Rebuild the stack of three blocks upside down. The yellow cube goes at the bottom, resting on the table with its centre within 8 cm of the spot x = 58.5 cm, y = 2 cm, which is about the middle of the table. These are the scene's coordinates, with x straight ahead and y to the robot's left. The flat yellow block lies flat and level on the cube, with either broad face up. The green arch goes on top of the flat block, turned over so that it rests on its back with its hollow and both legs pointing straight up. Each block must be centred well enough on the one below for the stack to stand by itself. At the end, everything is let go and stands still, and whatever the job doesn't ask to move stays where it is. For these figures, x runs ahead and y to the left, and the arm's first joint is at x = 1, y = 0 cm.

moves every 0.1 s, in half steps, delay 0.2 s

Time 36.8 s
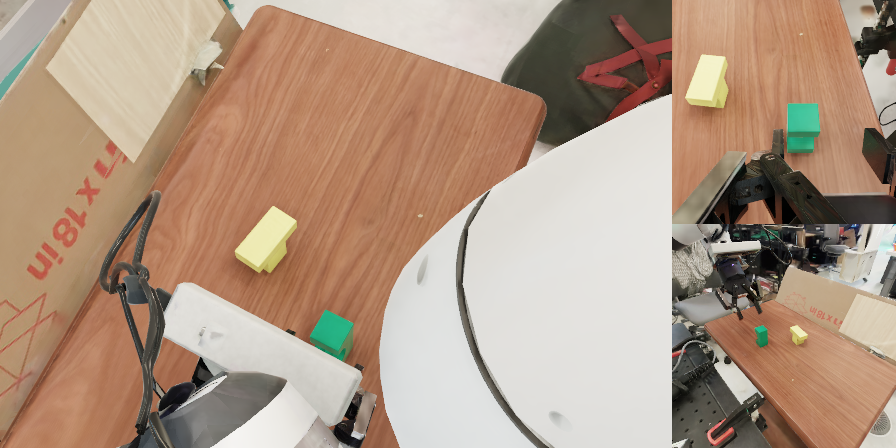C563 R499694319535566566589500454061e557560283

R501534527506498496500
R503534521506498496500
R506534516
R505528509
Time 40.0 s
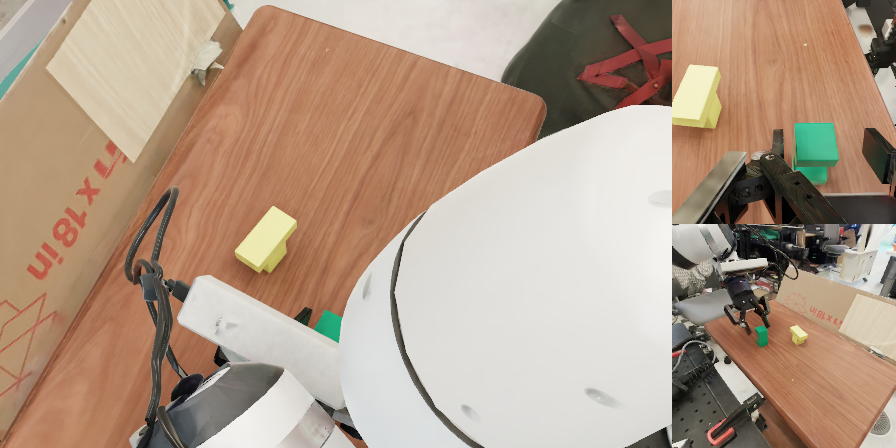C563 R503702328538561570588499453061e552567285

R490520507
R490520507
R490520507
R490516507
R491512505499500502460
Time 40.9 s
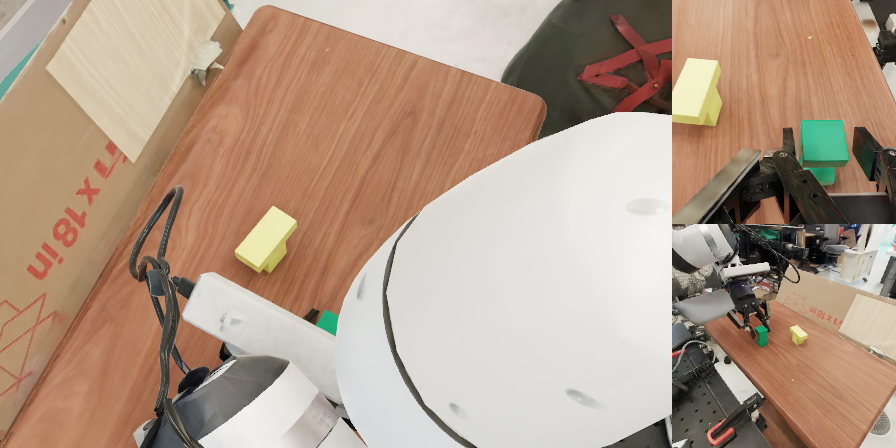C563 R502705329537562569588500453043e551568285

R498498499500500500470
R502498501501500498470
R504498502501500498470
R504498502
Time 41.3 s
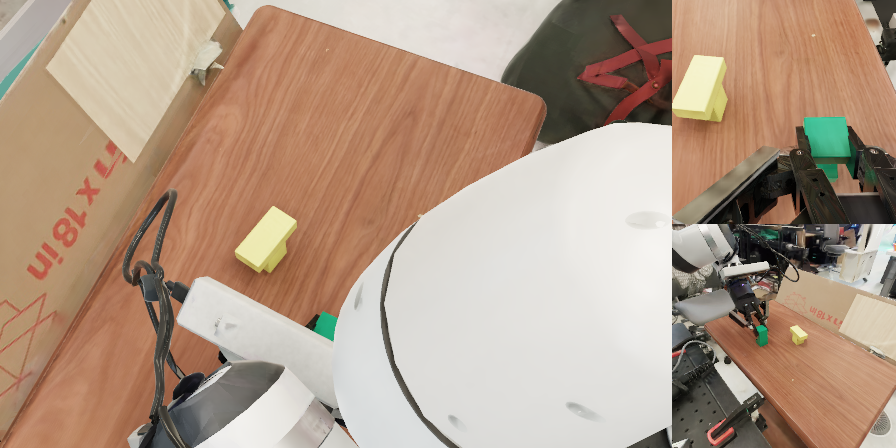C563 R501705329536562570589500454029e551568284

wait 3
R502480501491502505490
R502460501482502509490
R500448500467502518490
R504440502456504524490
R511440505447504528490
R514440507444504529490
R514448509443502528490
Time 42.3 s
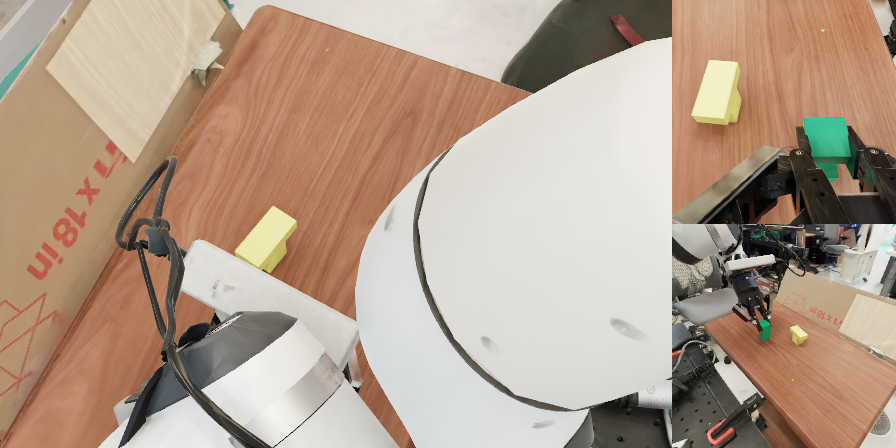C563 R498701330532571562588503452029e555562289

R512454508444502529490
R507462510444500529490
R501468512445500532490
R496474514447500533490
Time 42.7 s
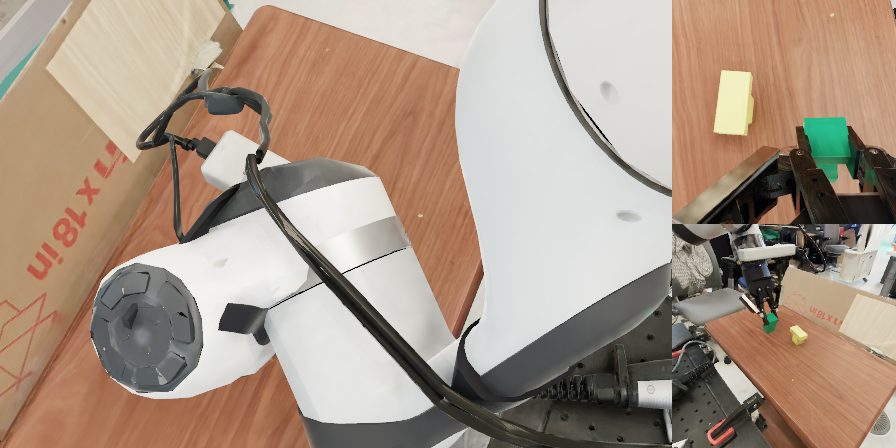C563 R497695335522588541586503449029e565551299

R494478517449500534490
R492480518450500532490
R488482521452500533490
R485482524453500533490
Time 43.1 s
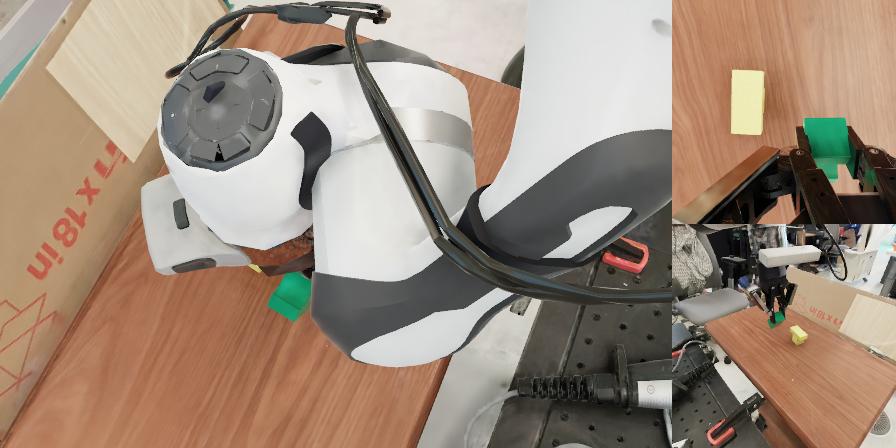C563 R495693339509598516585501447029e572547308

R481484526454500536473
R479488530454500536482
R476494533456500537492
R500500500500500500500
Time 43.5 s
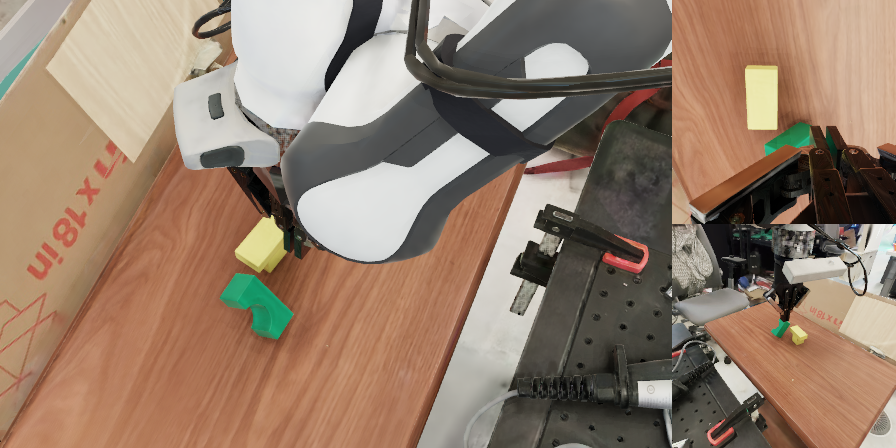C563 R493691344495599491583499445004e577547319

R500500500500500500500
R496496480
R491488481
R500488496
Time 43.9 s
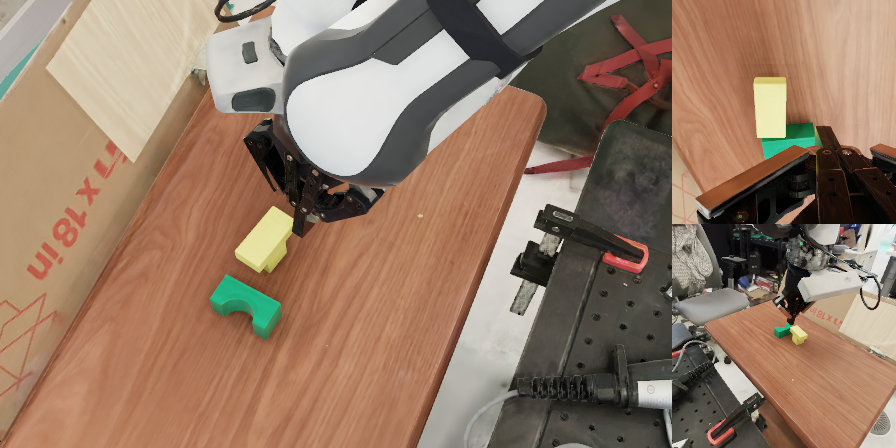C563 R494692347489598481583499444000e580549325

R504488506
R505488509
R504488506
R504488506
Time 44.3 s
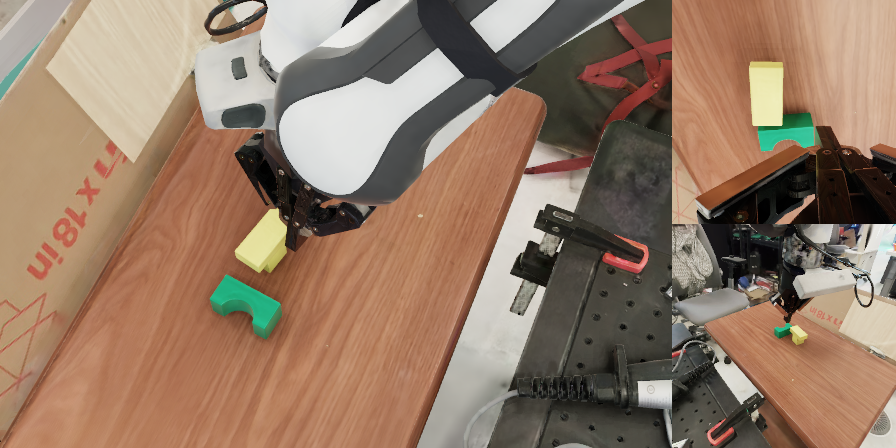C563 R493692345489598481583499445000e579549324

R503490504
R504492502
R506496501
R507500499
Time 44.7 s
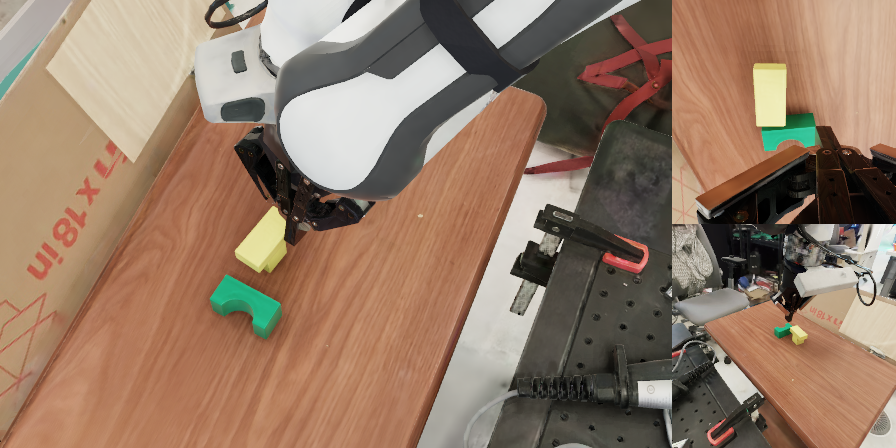C563 R492691346488598482583499444000e579548324

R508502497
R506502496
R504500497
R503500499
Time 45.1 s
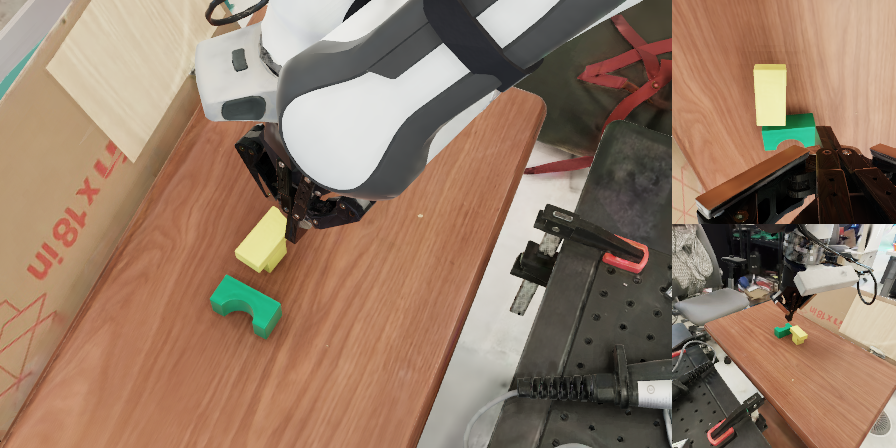C563 R493691346489598482583500444000e580548324

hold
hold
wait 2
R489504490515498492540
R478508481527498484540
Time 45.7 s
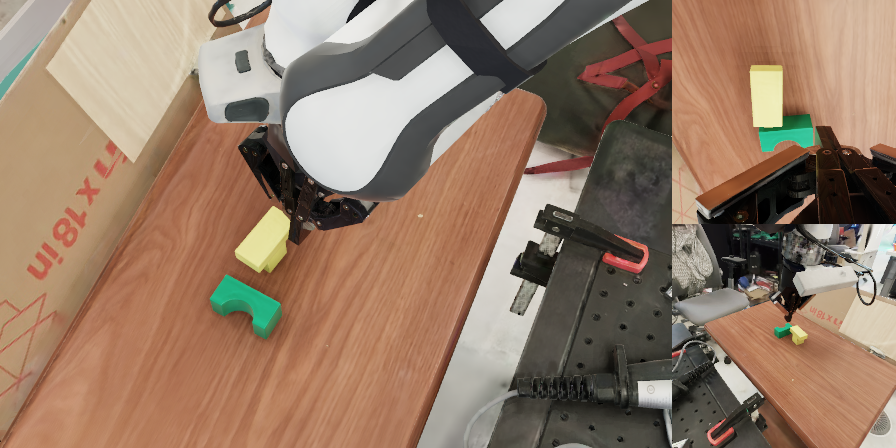C563 R493691346489598482583499444000e579548323

R465512471540496477540
R452512460544496476540
R450512461545496475540
R450514470546498473540
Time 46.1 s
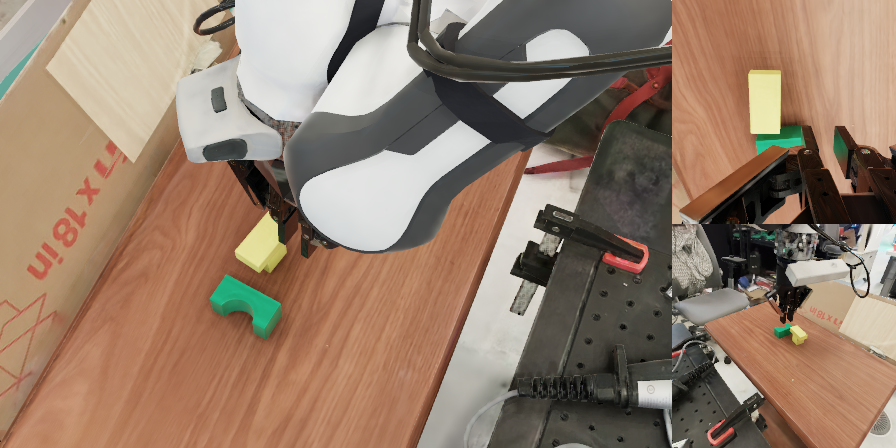C563 R493692344498600496584500446025e576548318

R450520479547498471540
R448528484548498472540
R445536485548498472532
R444540483548498472523
